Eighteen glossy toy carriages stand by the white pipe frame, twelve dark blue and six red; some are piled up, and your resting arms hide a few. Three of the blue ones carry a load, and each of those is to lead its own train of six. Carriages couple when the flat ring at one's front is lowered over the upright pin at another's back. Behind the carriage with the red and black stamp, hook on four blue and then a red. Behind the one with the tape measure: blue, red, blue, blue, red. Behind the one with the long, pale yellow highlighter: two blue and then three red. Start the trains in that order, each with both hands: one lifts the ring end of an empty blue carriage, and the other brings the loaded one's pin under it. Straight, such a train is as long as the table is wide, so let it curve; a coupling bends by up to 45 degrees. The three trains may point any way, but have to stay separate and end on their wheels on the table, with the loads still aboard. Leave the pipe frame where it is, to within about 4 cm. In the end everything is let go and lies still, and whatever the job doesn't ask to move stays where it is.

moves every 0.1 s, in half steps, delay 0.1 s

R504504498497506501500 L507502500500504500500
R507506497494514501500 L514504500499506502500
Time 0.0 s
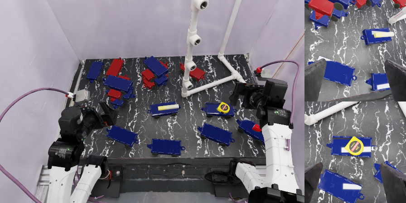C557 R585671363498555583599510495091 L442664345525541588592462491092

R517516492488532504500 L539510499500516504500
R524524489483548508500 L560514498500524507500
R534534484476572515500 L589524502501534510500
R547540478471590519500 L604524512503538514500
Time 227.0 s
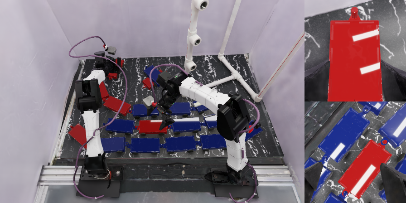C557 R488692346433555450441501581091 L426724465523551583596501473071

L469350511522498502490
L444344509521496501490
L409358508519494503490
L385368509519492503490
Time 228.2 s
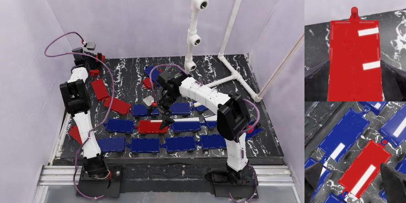C557 R488692346433555450441501581091 L399713463514548587598504483071

L516518512504506500490
L515498514507506500490
L515484514510506499490
L515482514510506499490
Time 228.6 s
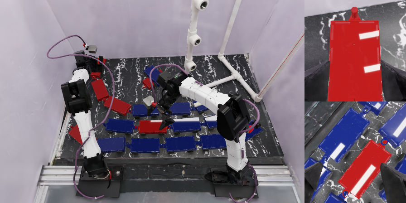C557 R488692346433555450441501581091 L399718463514550585598502482071

L515482514510506499490
L515482514509504501490
L513484513509504501490
L511488512507504500490
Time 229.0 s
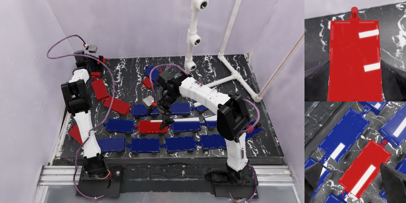C557 R488692346433555450441501581091 L400717463515549586598503481071

L509490508
L507496504
hold
hold
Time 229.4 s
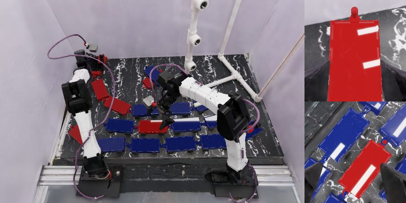C557 R488692346433555450441501581091 L401716465517546587598503479071

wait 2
L503504499
L506506499
L506508499
L504510498
L501512498
L499512497
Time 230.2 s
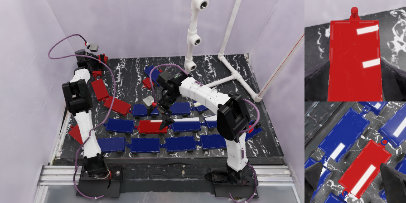C557 R488692346433555450441501581091 L402716465517545587598504479071

L498514496
L499512494
L499510494
L499510494
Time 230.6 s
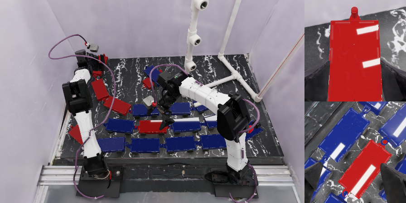C557 R488692346433555450441501581091 L402716465517546587598504479071

L498506496
hold
hold
hold
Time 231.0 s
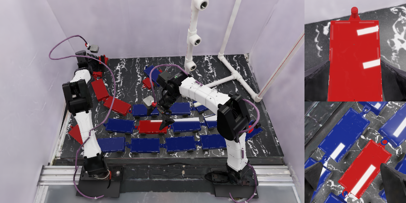C557 R488692346433555450441501581091 L402718465518546587598503479071

hold
L498506499498500499490
L497514498
L498524496496500500490
L498534496494500498490
L498540496494500498490
L498538496494500498490
L498526496
L497516498
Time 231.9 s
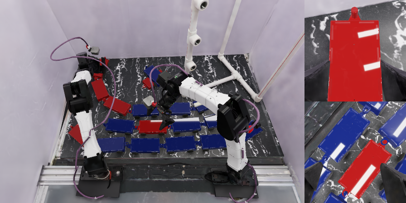C557 R488692346433555450441501581091 L402722464518549586598502479071

L497508498
L497506501
L497504498
L497506498
L498506499
L498506499
L496504500
L498504499
L498504499
hold
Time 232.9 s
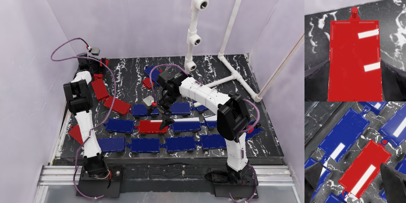C557 R488692346433555450441501581091 L402723464518549585598502479071

hold
hold
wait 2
L500500500500500500523
L500500500500500500523
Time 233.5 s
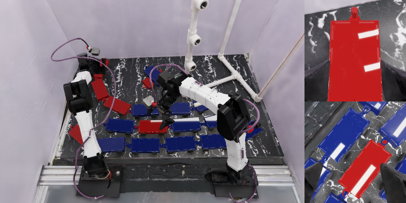C557 R488692346433555450441501581091 L402723464518549585598502479071

L500500500500500500520
hold
L502504497
L502504497
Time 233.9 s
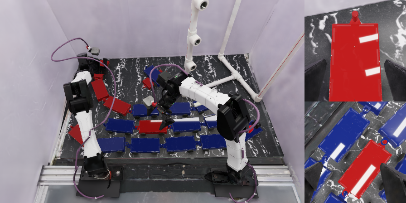C557 R488692346433555450441501581091 L402723464518548586598502479092

L502504497
L499504497
L499504497
L499504497
L501504498
L501504498
L501504498
L499504497
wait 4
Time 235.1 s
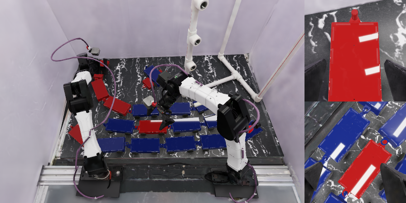C557 R488692346433555450441501581091 L402723464518549585598502479092

hold
R509498494503500495500 L501484503
R520498487505500492500 L501470503504500500500
R547496471517500478500 L500438504511500502500
R576492456525500464500 L498406511517500504500
R596480443535500456500 L498384511520500506500
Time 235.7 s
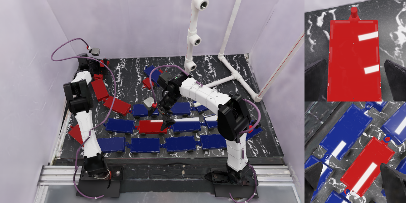C557 R491693345435559451441502581091 L403724463518550585598501479092

R602474437540500452500 L500362512523500505500
R595490445535500453500 L520350506519494503500
R586508458529504455500 L539350499514488500500
R565524477521504464500 L585368483507472493500
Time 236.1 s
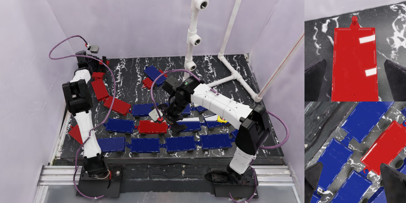C557 R503688335448576462439498579091 L403716464517547586598503479092

R548532488513506473500 L627394465500462486500
R529522495509504482500 L660420451492450478500
R517510499506504490500 L668426449492444476500
R509500501508502495500 L655428447494436472500
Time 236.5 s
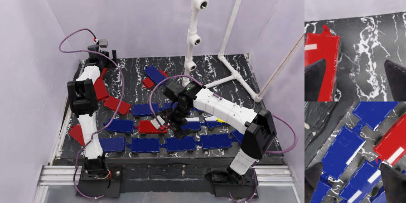C557 R509692333457584465440502580091 L425706459510549586599497490092

R506498499507502497500 L641432443495430471500
R506496499507502497500 L632434440496426469500
R506496499507502497500 L630436438497424467500
R503496499506502499500 L627428444502426468500
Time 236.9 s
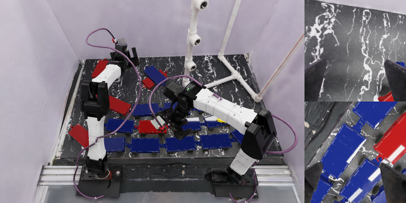C557 R510693333458584466440502580091 L454703451497556583598485513092

L625418450508426469500
L604436457507432474500
L581474459500438478500
L548510462495448485500
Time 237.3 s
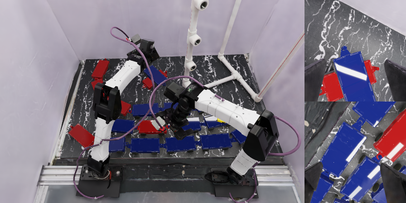C557 R510692333458585469441501581091 L481689444487554583588468535092

L527522465494454491500
L505524474497464498500
L495516485500470500500
L485524493500478504500
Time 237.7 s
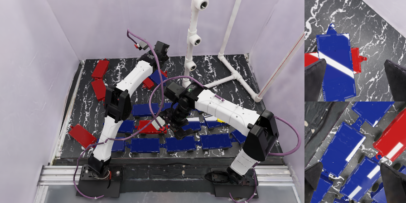C557 R510692333458585469441501581091 L490694440478559578579464550092

L485532497497484508500
L488530500499488509500
L488524500501490510500
L490506501502490508500
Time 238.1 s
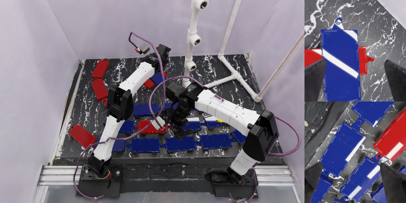C557 R510692333458585469441501581091 L490701439474562574577467555092

L490492501505492508500
L490488501506492506500
L488486500506492506500
L488486500506492506500
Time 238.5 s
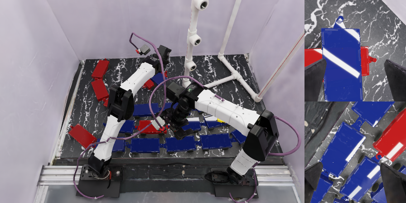C557 R510692333458585469441501581091 L490702440473562573577468555092

L488486500506492506500
L488486500506494506500
L493488500504496505500
L496490500
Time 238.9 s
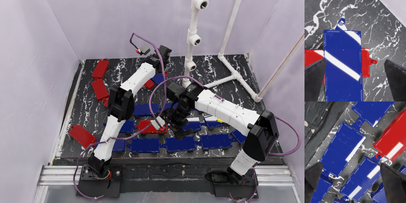C557 R510692333458585469441501581091 L489702440470561574576469556092

L497492501
L498494499
L500494500
L500494500
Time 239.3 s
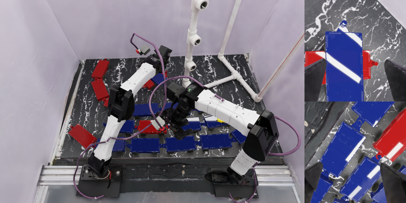C557 R510692333458585469441501581091 L488701440469560574576469557092

L500494500
L500494500
L500496500
L500496500
L500496500
L500496500
L500496500
L500496500
L500496500
L500496500
L500496500
L500496500
L501500498
L499506497498498499500
L499508497
L499508497
L499508497
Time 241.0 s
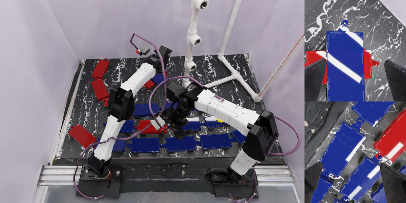C557 R510692333458585469441501581091 L488702439468560574576470557092

L499508497
hold
L502498504
L502496504
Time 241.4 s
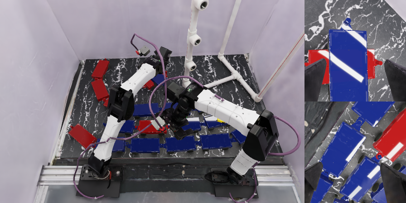C557 R510692333458585469441501581091 L488703439468561573577472558092

L502496504
L502496504
L502496504
L501496503
hold
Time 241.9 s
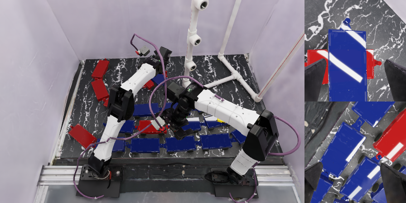C557 R510692333458585469441501581091 L488703439468561573576470558092

hold
hold
hold
hold
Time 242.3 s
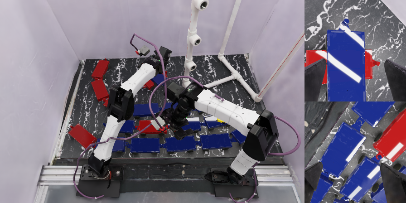C557 R510692333458585469441501581091 L488703439468560573576469558092

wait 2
L501512498498500503500
L500520500
L500532500495500504500
L497544501492500505500
L497552501491500506500
L498562499488500507500
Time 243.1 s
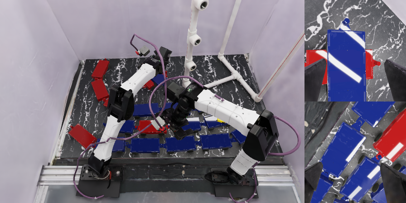C557 R510692333458585469441501581091 L488703439468560573576470558092

L499570497487500509500
L499576497487500509500
L499576497487500509500
L498574499487500509500
L498568499487500509500
L498564499488500507500
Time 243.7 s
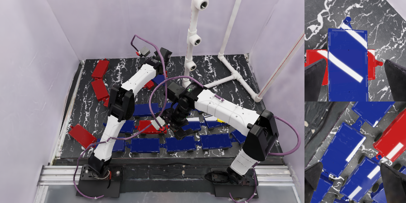C557 R510692333458585469441501581091 L488705439468561572576471558092

L499560497488500507500
L499552497491500506500
L499550497491500506500
L498546499491500506500
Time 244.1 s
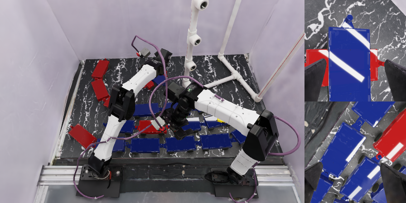C557 R510692333458585469441501581091 L488708439467562571576473559092

L498534499492500505500
L498512499
L498492499
L500484500
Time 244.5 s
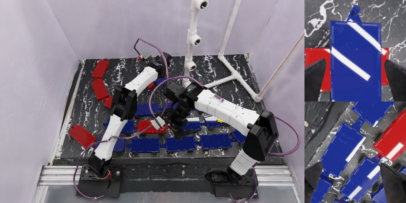C557 R510692333458585469441501581091 L488715438465564569577478560092

L502486501
L500488500
L500488500
L500490500
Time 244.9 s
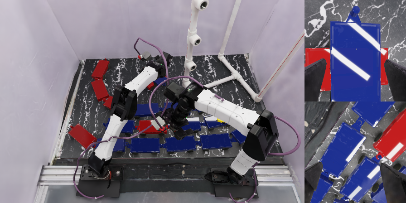C557 R510692333458585469441501581091 L488715438465564569577478560092

L503488499
L502490501
L500490500
L500490500
L502490501
L502490501
L500490500
L500490500
L500490500
L500492500
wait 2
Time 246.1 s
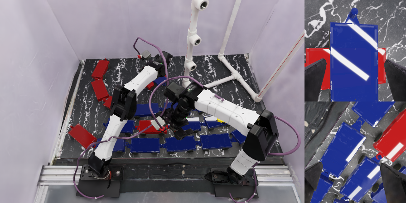C557 R510692333458585469441501581091 L488713439466564569577476560092

L500506500
L500506500
L500504500500500500467
L500500500500500500467
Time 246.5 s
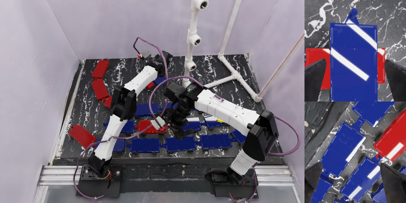C557 R510692333458585469441501581091 L488713439466564569577476560088

L498500499500500500475
L500500500500500500486
L500490500503500499486
L500478500504500498486
L502448501510500495490
L499420502514500493490
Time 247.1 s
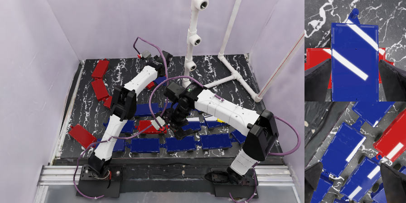C557 R510692333458585469441501581091 L488713439466564569577476560074

L499406502515500491490
L500404504515500491490
L492424497512498493490
L485442493507498497490
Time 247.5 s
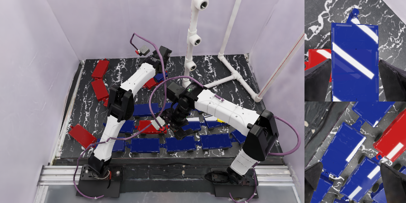C557 R510692333458585469441501581091 L488701438468561573576470558074

L468456479
L451462469504496500490
L424470451506494502490
L407464452510492499490
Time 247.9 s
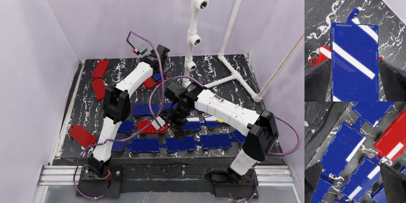C557 R510692333458585469441501581091 L483696433468561572576471559074

L385462445516490498490
L371460441517490499490
L361462432519490500490
L356464429519490500490
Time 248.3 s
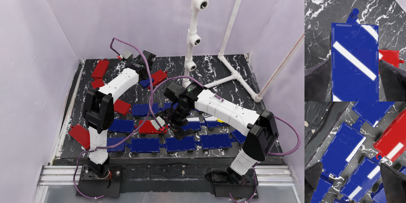C557 R510692333458585469441501581091 L464693420463560571573471563074

L357466427518492502490
L356472424515492503490
L356476424514494504490
L357480422511494505490
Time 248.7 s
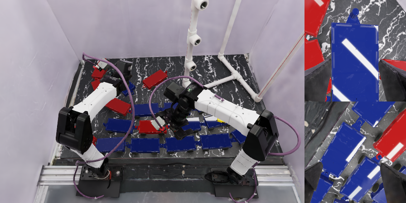C557 R510692333458585469441501581091 L439687404458556571568468566074

L357492420510496506490
L358502421507498507490
L373534431506500506490
L389558440503502507490
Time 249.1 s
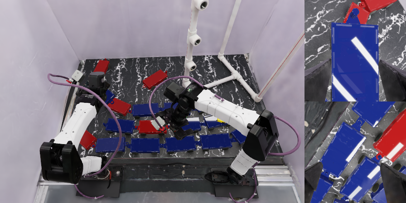C557 R510692333458585469441501581091 L414684387451552570562465570074

L425590466501508506490
L449608484501510506490
L477598509504514505490
L490580522509512504490
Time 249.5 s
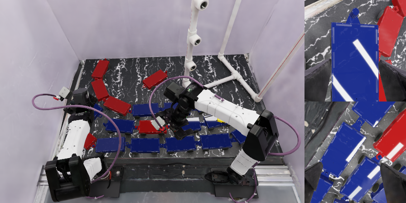C557 R510692333458585469441501581091 L400699376448554566560468574074

L497556531508510503490
L495546530505508503490
L495536526501506503490
L496532521499504502490
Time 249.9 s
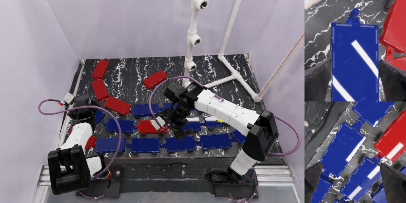C557 R510692333458585469441501581091 L400710376450555567562468572074

L497524515
L497516512
L497512512
L496510509
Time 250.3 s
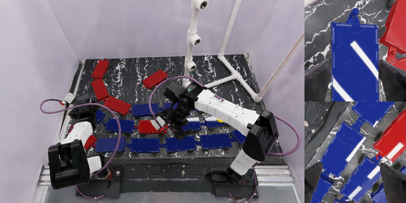C557 R510692333458585469441501581091 L399712377451556567562469572074

L496512509
L497514508
L497512508
L498506506
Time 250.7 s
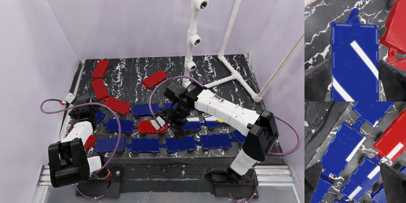C557 R510692333458585469441501581091 L399713378451556567563469572074

L498496506
L500494504
hold
hold
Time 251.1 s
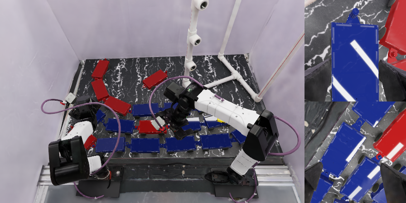C557 R510692333458585469441501581091 L399713379451555568564469571074

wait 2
L499506494
L498510492496500500490
L498510492
L499508494
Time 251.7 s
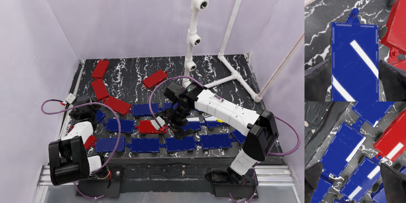C557 R510692333458585469441501581091 L399714378451555568563469571074

L500508496
L499506497
L500504500
hold
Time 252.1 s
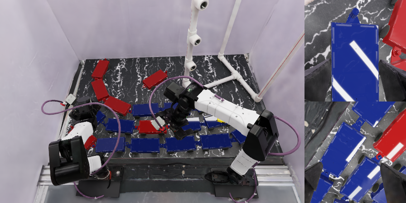C557 R510692333458585469441501581091 L399715377451556567563470571074

hold
L501508498496500500490
L500516496
L502524494491500499490
L502528494489500498490
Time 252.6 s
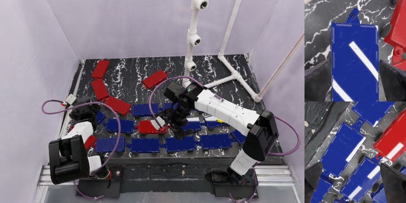C557 R510692333458585469441501581091 L399716377451557566563471572074

L500530496489500498490
L499526497489500498490
L500516500494500498490
L499506502
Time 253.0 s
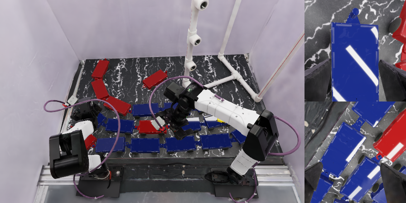C557 R510692333458585469441501581091 L399721376452561563563474573074

L500498504
L500494504
L500494504
L500494504
L500496504
L500494504
L498496503
L498496503
L500496504
L500496504
L498496503
L499496502
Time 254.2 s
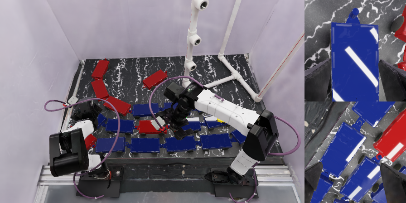C557 R510692333458585469441501581091 L399721376452562562563475573074

hold
hold
hold
L500500500500500500520
L500500500500500500520
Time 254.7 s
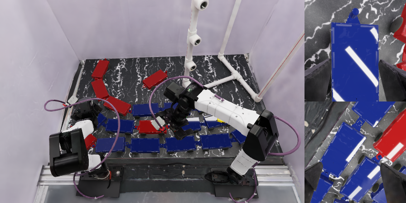C557 R510692333458585469441501581091 L399721376452562563563475573074

L500500500500500500517
hold
L500504496
L500504496
